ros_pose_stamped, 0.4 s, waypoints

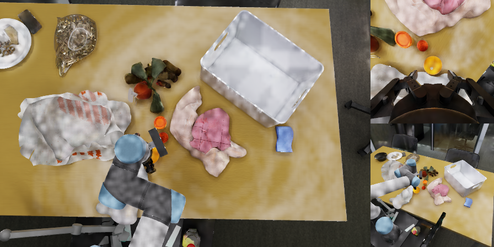R 447 46 100, 0 0 -100, -82 -58 0, 85. Camera 420 -98 1050, 17 2 -99, 16 -99 1
pose: {position: {x: 0.4474, y: 0.0457, z: 0.1000}, orientation: {x: 0.888, y: -0.460, z: 0.002, w: 0.001}}
gripper: {position: 0.0849}

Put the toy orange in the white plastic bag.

pose: {position: {x: 0.4475, y: 0.0437, z: 0.0341}, orientation: {x: 0.888, y: -0.461, z: 0.002, w: 0.001}}
